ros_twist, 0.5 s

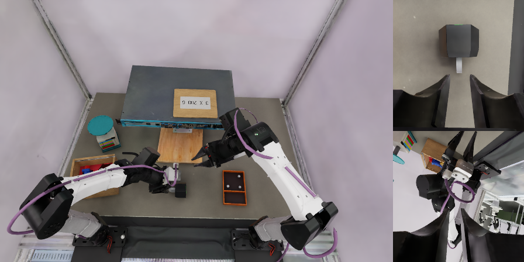R 191 -62 309, 7 58 -81, -86 -37 -34, 18. L 189 60 67, 0 -68 -74, -100 -2 2, 32. Camera -140 -46 964, 57 -1 -82, 2 -100 3

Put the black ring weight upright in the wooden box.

right_twist: {linear: {x: 0.000, y: 0.000, z: 0.000}, angular: {x: 0.00, y: 0.00, z: 0.00}}
right_gripper: {position: 0.018}
left_twist: {linear: {x: 0.000, y: -0.008, z: -0.026}, angular: {x: -0.41, y: -0.01, z: 0.00}}
left_gripper: {position: 0.032}
